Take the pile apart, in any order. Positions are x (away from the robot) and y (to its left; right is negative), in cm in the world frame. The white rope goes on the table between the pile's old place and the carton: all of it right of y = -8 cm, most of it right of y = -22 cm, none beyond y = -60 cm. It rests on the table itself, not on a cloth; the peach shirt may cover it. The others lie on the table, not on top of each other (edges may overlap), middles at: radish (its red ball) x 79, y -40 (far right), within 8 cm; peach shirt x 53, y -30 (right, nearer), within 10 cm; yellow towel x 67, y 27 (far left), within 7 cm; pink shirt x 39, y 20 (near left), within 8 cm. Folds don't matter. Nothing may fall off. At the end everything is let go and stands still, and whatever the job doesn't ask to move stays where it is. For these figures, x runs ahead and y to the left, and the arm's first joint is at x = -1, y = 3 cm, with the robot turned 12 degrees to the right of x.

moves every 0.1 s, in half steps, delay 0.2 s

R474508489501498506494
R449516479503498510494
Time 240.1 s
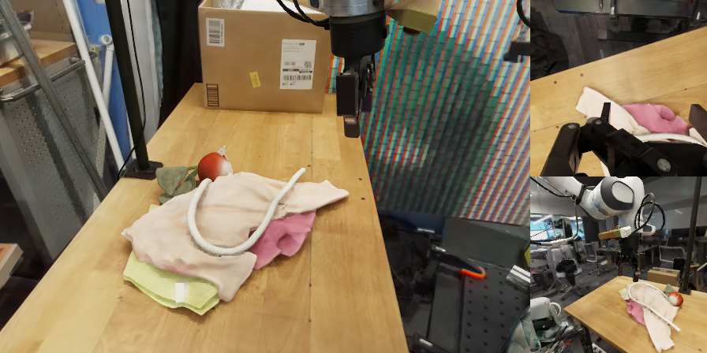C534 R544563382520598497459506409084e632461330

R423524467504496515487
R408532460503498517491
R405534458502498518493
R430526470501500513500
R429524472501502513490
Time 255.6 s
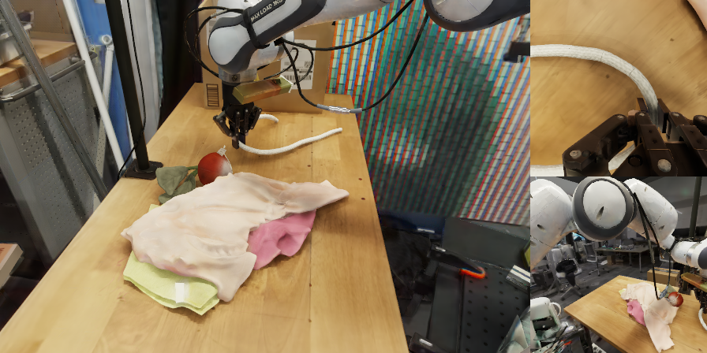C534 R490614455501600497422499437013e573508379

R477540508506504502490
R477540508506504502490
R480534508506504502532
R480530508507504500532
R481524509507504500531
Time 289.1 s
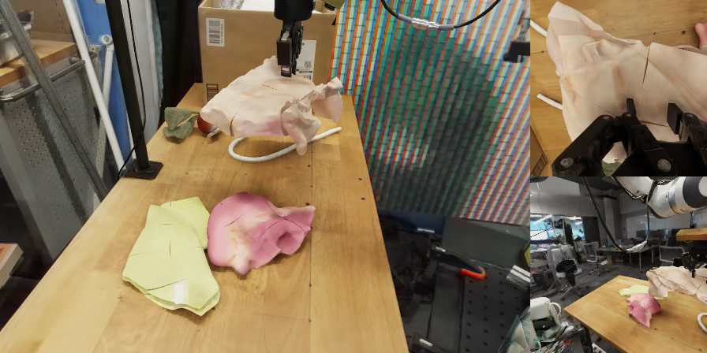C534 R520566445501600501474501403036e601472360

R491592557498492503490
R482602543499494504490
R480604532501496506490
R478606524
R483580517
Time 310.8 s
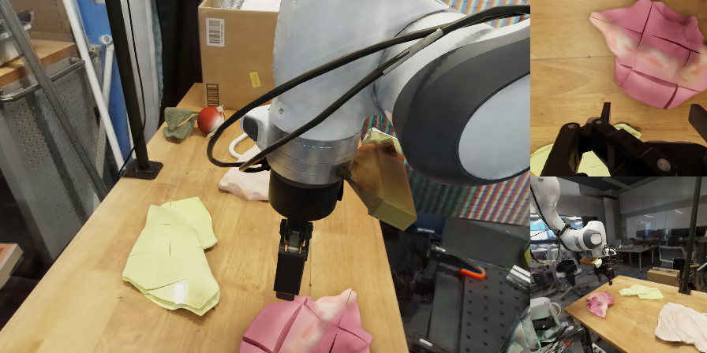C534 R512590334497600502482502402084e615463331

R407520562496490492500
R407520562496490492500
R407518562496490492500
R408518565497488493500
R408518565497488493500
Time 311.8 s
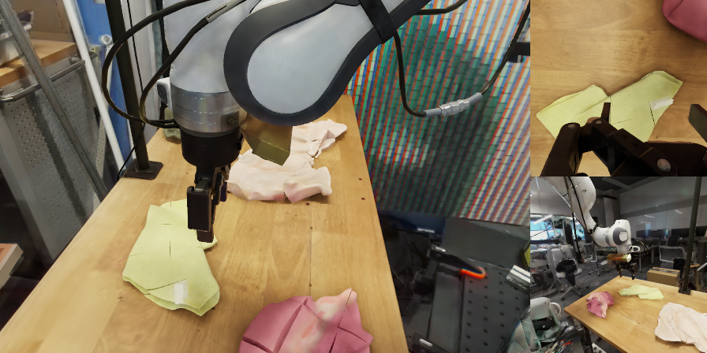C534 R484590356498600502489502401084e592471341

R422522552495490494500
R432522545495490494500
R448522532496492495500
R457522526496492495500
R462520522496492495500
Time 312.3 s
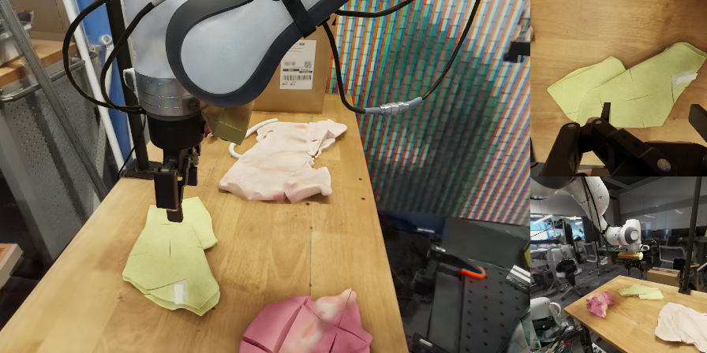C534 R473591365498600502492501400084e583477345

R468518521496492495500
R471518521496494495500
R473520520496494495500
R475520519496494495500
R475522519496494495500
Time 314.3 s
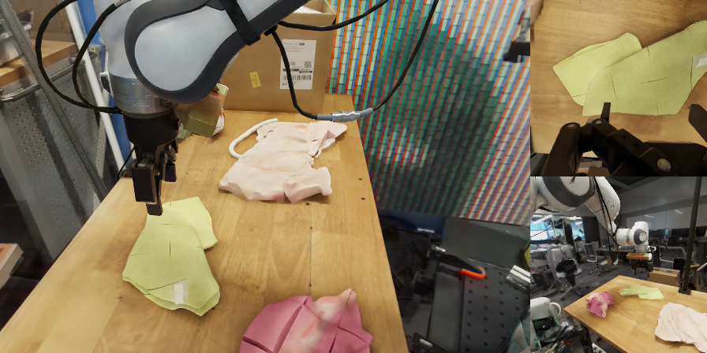C534 R464594371500600500497500400084e575485349

R506498499
R506498499
R506498499
R504498498
R504498498
R506524499
R507550500
R507578500
R502600504
R497600505
R494596508
R491588509
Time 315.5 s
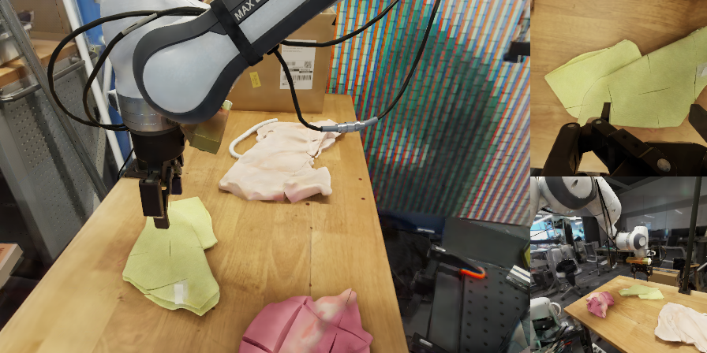C534 R467604370502600499497499400084e573487350

R490576510
R490570510
R489554512
R489542512505500503500
R488528511505500503460
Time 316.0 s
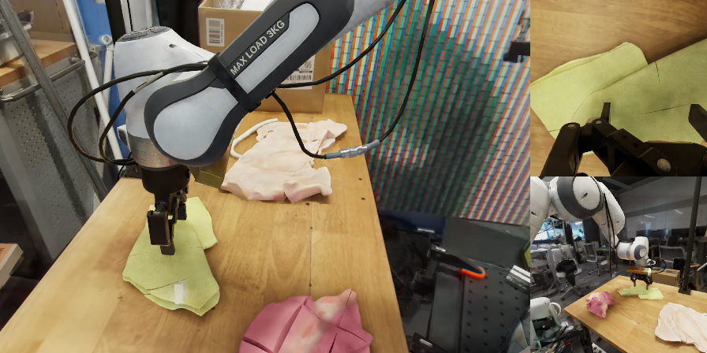C534 R467617370502600498496498400084e569492352

R488518511505500503460
R486514510507500505460
R485512511507500505460
R485512511507500505460
R488512511505500503460
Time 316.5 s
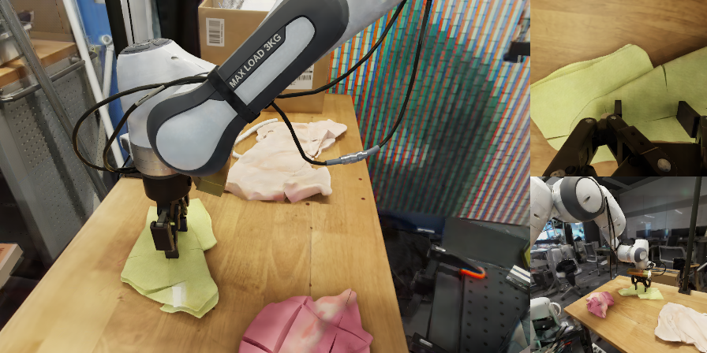C534 R468619370502600498496498400053e568493352

R490514508505500503460
R491512506503500502460
R497512505503500500471
R498510503503500500472
R498508503501500498472
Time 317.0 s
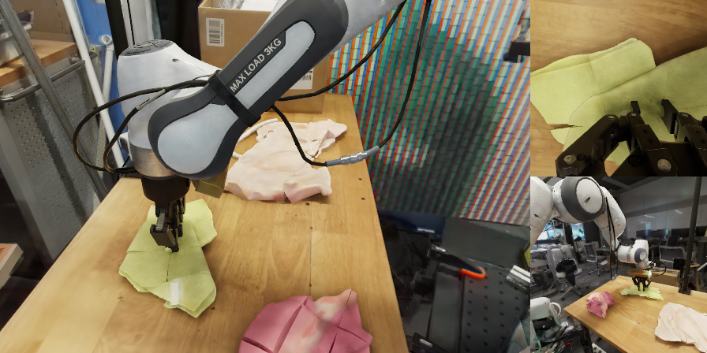C534 R466619371500600499497499400028e568494352

R498508503
R498506503
R499506502
R500506500
R497488493
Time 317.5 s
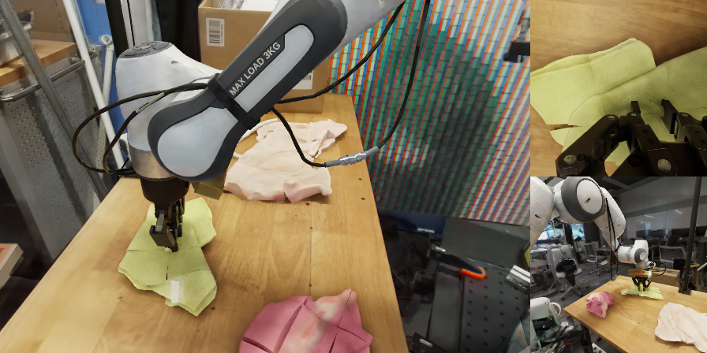C534 R466619371500600500497500400028e567494351

R496468485
R491442474
R492416463
R497402459
R502396460
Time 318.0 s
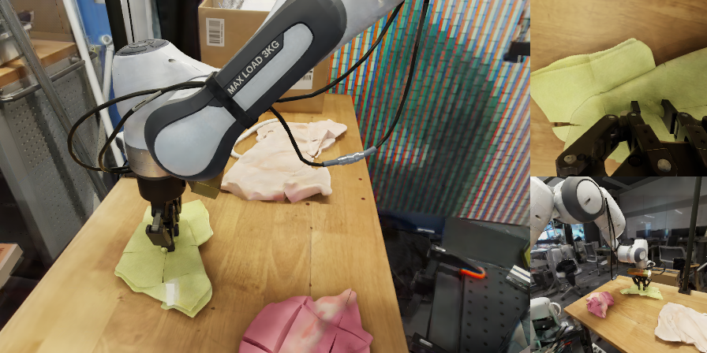C534 R463617370499600501497501400028e568493351

R512414469
R516438477
R520460485
R521472488
R521474488
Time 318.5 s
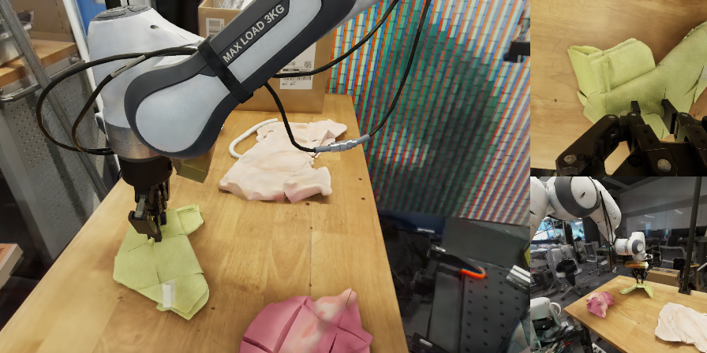C534 R461607366499600502497502400028e569490348

R519474487
R516474487
R512476489
R510484492
R508494496
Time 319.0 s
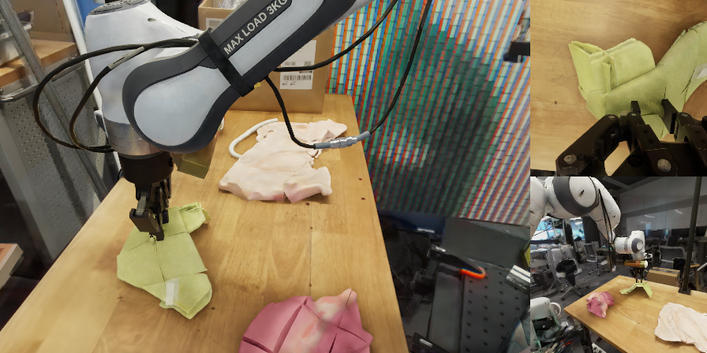C534 R463605365501600501497501400028e570489348

R507504497
R505508496
R502506497
R497502498
R494500498
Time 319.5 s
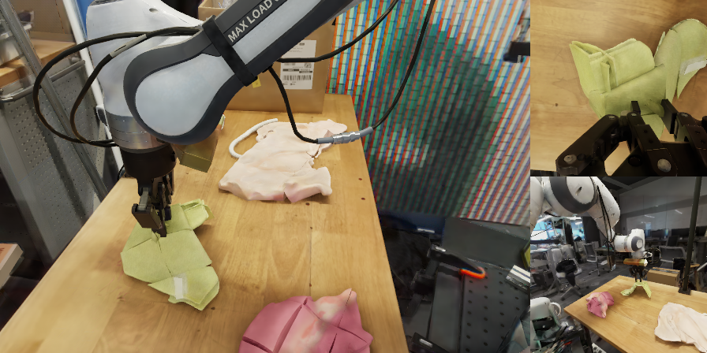C534 R464604365502600500496500400027e571488348

R494500501
R494500501
R494500501
R494500501
R496500502
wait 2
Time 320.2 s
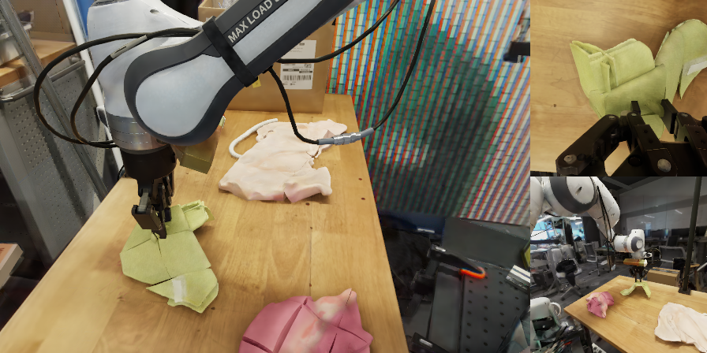C534 R464604364501600500496500400027e571488348

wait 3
R492486480500496500490
R486472458500490500490
R475466431500484500490
R469464415500480500490
R467468411501480498490
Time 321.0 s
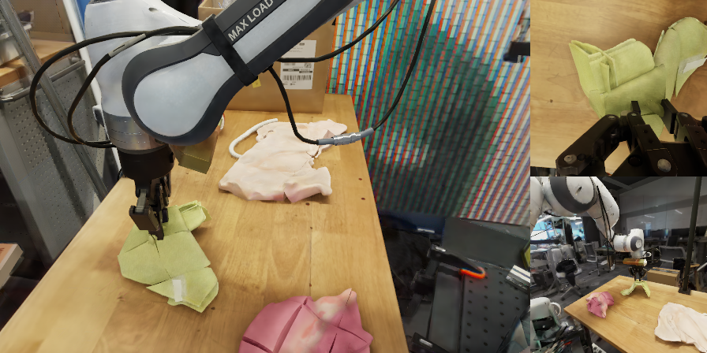C534 R463603362500600499499499400027e571488347

R469480412502480497490
R469490415503480495490
R467498418503480495490
R462504419505480493490
R458508421506478495490
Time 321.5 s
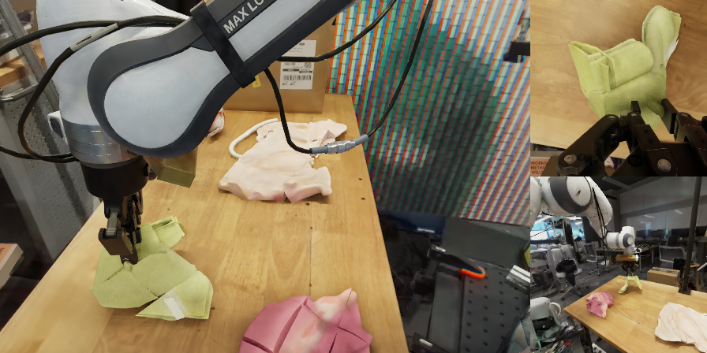C534 R457598342498600498513498401027e570488342

R454512423506478495490
R457530436506482495490
R461544451506486495490
R467552467508488496490
R473542486508492496490
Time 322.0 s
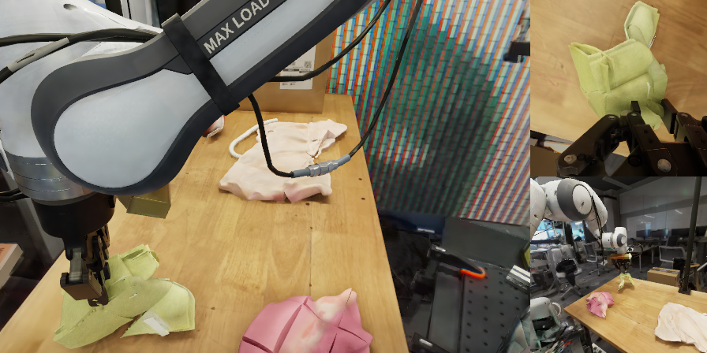C534 R453599325498600497525497403027e567491338

R477540498507496497490
R479536505507498497490
R481536509506498499490
R481534509507498500490
R480532508507498500490
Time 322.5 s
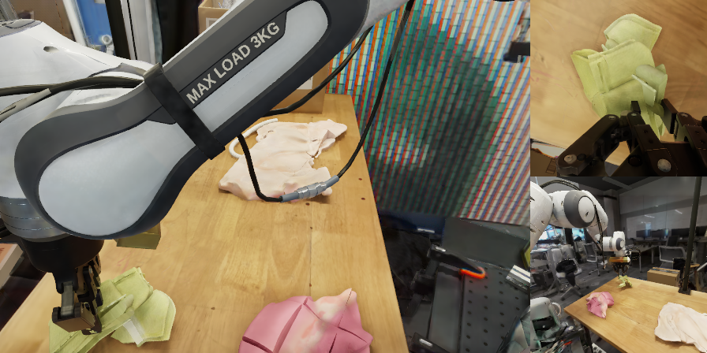C534 R452605323500600497527497404027e563496336

R479530509507498500490
R479530509506498502490
R479530509506498502490
R480526508506498502490
R481522509507500500532
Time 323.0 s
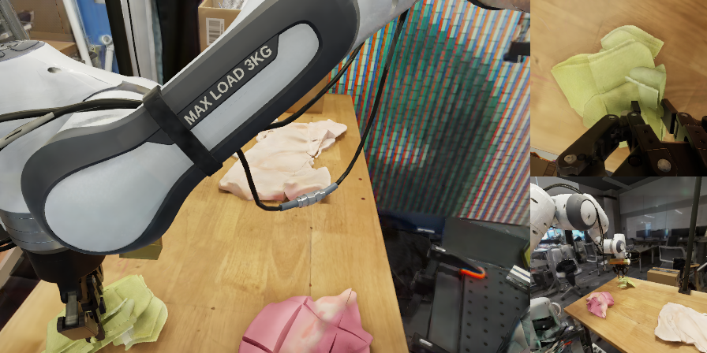C534 R452609322501600497528497404027e562497336

R481516509507500500532
R480514511507500500532
R480514511507500500524
R480512511507500500516
R485512507507500500507
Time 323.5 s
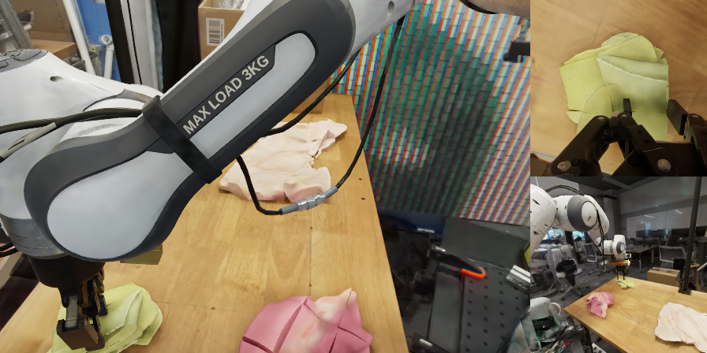C534 R451611323501600497528497404053e561499336

R490508503
R497504500
hold
R505494503
R505494503
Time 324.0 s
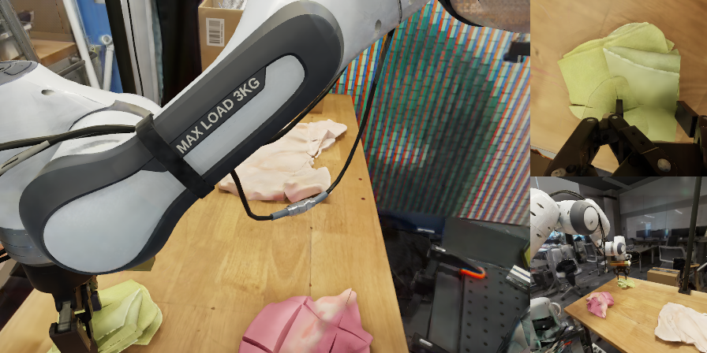C534 R449613323500600500528500404059e560501336

R505496503
R506498502
R506498499
R506498499
R506498499
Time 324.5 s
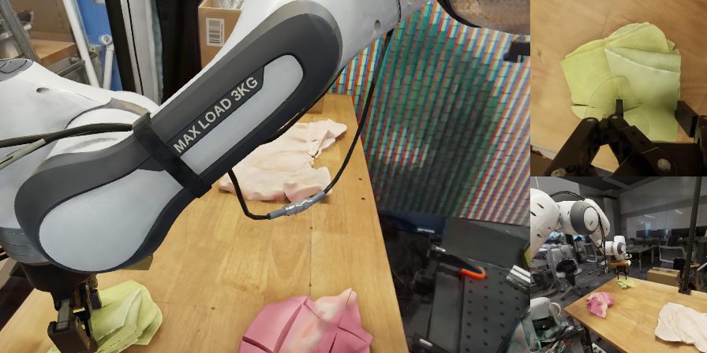C534 R449612324500600501528500404059e560501336

R504498501
R504498501
R504498501
R504498501
R504498501
R504498501
R504498501
R504498501
R504498501
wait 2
R500476500499500502509
R500450500499500502509
R503412500497500500521
R508384499498500499514
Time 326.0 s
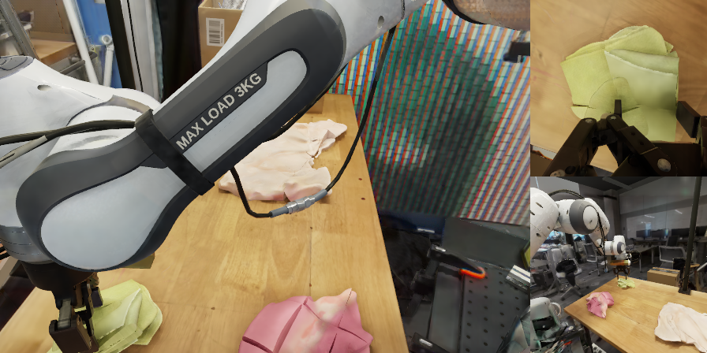C534 R449610324500600501528501404069e561499336

R517366497497500500513
R523360492
R532362489493500500500
R542370488492500497500
R541390490492498497500
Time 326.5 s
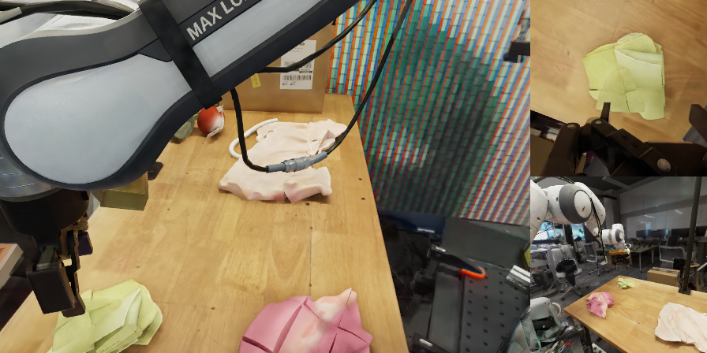C534 R451586325499600504527504404084e568490335

R537408489491498499500
R524446487491498499500
R514476488491496499500
R505498486491496499500
R499508487491496499500
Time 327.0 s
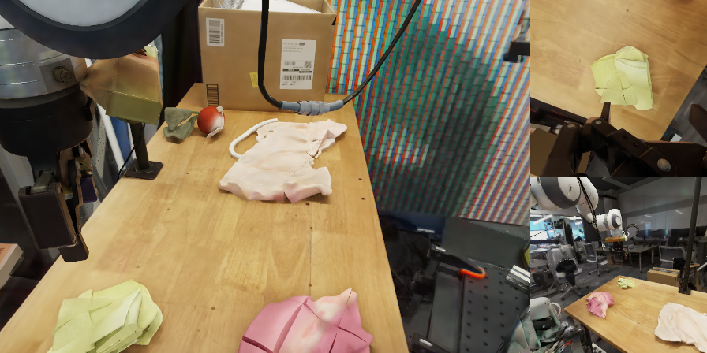C534 R457568326500600504526504404084e575482335

R498508486490496500500
R495506487490496500500
R492504490492496501500
R490502493494496501500
R491502496
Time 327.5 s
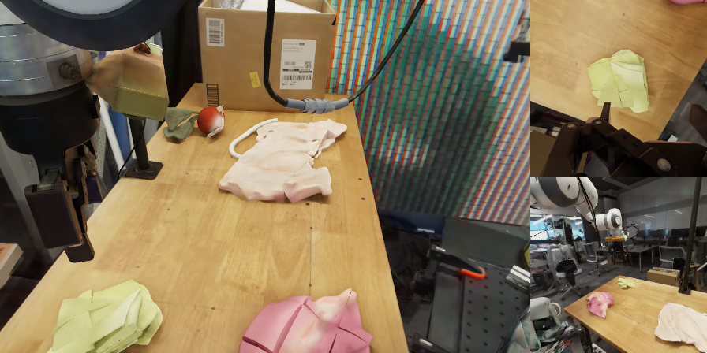C534 R458569325501600501527501404084e576481335

R491504496
R490504498
R490504498
R490502500
R493500500
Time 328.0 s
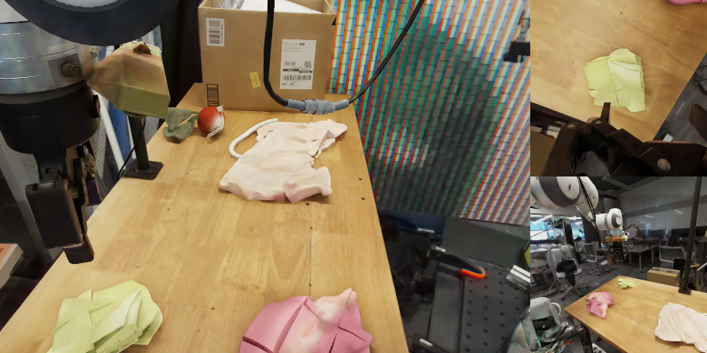C534 R458569324501600500528500404084e576482335

R493498500
R494496501
R497498500
hold
hold
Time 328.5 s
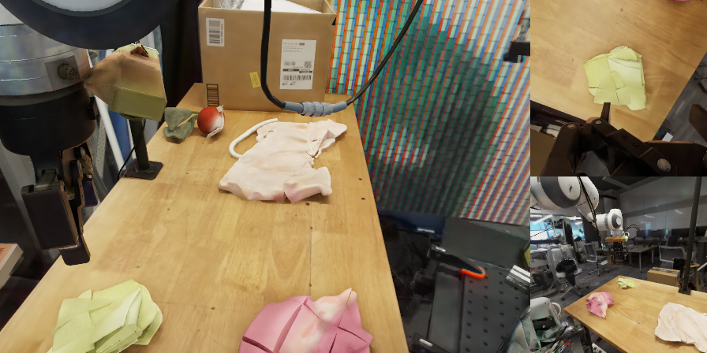C534 R457570324500600500528500404084e575482336

hold
hold
hold
hold
hold
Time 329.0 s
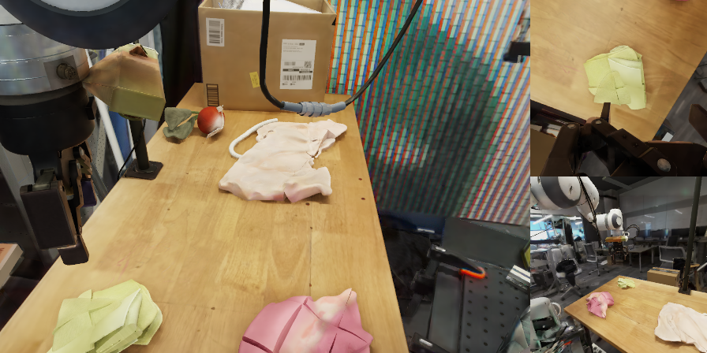C534 R457570324500600500528499404084e575482336

hold
hold
hold
hold
hold
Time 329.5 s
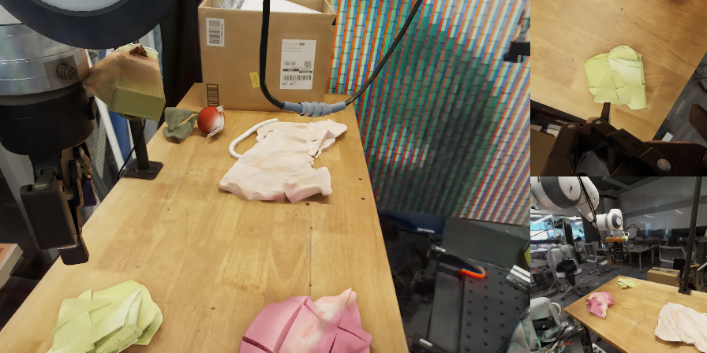C534 R457570324500600500528499404084e575482336

hold
hold
hold
hold
hold
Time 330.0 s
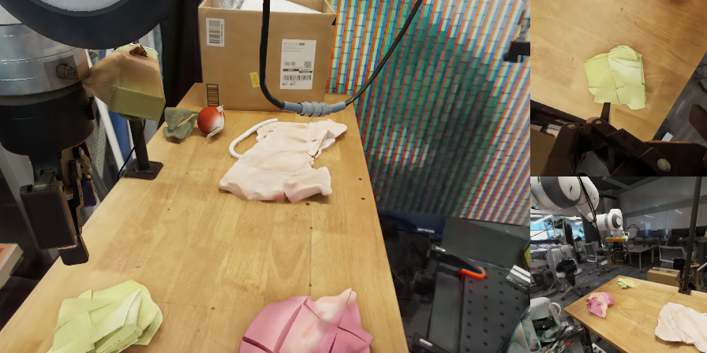C534 R457570324500600500528499404084e575482336

done
